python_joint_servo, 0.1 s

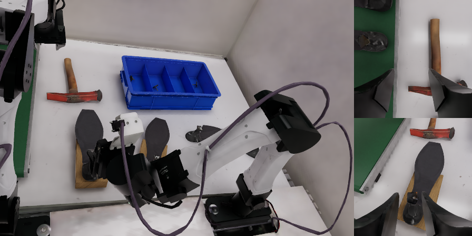R joints 92 102 52 20 69 34, 136 99 140, 92 34 -21, 32 -94 -10, 35. L joints -10 116 99 -31 -5 -12, 515 222 148, 66 -2 -75, 6 -100 8, 52. Camera -267 192 715, 61 -39 -69, -25 -92 30
right.servo_j([1.600, 1.786, 0.908, 0.357, 1.197, 0.598])
right.gripper.move(0.035)
left.servo_j([-0.170, 2.024, 1.734, -0.548, -0.084, -0.210])
left.gripper.move(0.052)

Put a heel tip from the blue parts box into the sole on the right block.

right.servo_j([1.522, 1.646, 0.929, 0.213, 1.095, 0.552])
right.gripper.move(0.030)
left.servo_j([-0.261, 1.977, 1.666, -0.560, -0.191, -0.290])
